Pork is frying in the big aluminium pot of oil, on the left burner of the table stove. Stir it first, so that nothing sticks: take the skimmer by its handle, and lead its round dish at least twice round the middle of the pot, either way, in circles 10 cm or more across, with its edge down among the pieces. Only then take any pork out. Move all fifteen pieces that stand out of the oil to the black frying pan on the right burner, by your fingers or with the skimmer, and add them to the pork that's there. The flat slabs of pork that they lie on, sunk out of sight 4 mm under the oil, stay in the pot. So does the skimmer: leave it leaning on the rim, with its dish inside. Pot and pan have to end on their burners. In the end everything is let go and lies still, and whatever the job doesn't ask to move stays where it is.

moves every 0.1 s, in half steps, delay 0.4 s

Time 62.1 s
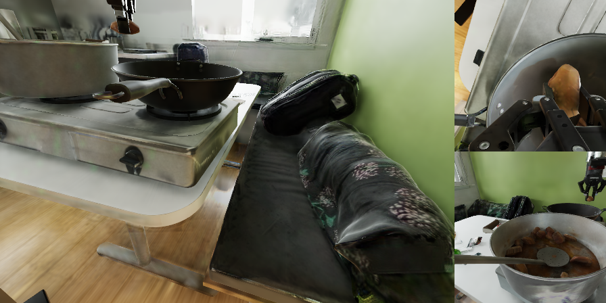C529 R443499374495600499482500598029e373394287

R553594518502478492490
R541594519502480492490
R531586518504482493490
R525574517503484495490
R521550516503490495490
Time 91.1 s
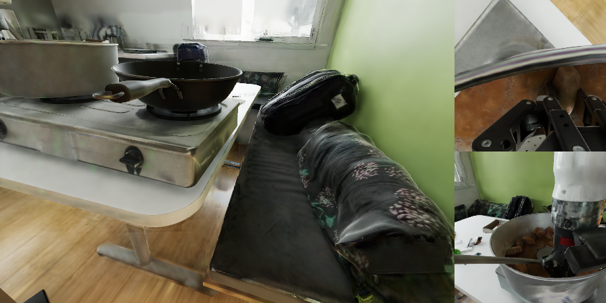C529 R331531406500600500453500588023e360401310

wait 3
R508474502
R515446506
R539408508
R563378505498504500490
R583374498498508501490
R593384490500512502490
R593410482499512504490
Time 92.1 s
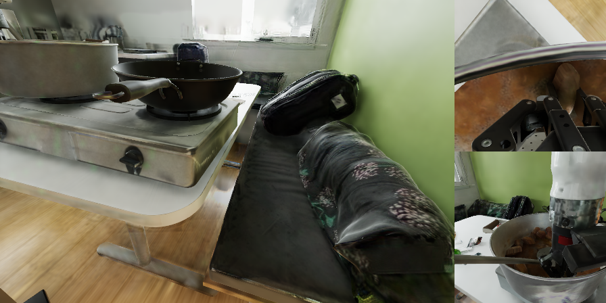C529 R332527408500600500452500588023e360400309

R591432475499514504490
R562456476497510503490
R560462476497510503490
R562460476497510505490
R549466477499508506490
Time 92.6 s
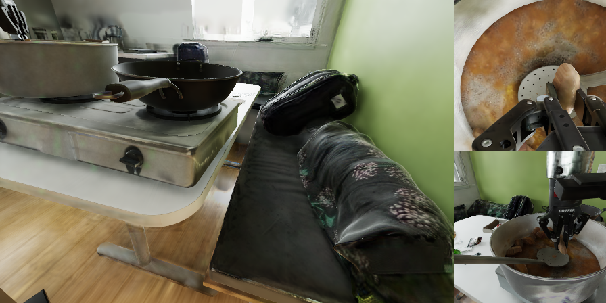C529 R348509411501600500458500591023e362397301

R559460480499508506490
R565456479499510506490
R549462479499508506490
R557458479499508504490
R563454479499510504490
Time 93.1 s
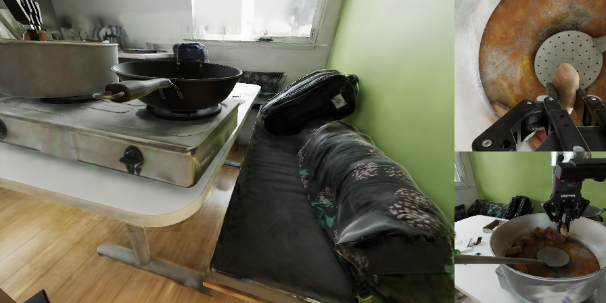C529 R360504410502600500463501593023e363395297

R548462481499508506490
R556458481499508506490
R563456481499510506490
R548464483499508506490
R554462483500508506490
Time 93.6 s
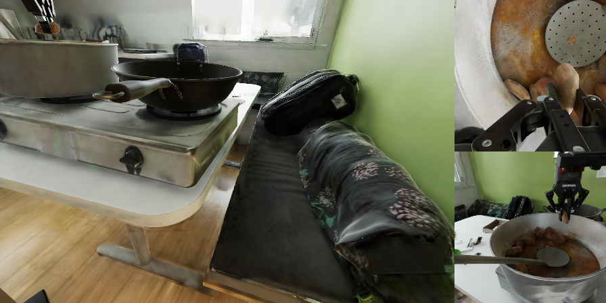C529 R372498409502600499468501595022e364395295

R560460482500510506490
R546466483500508506490
R554466483500508506490
R560468482499510506490
R570470483499510506490
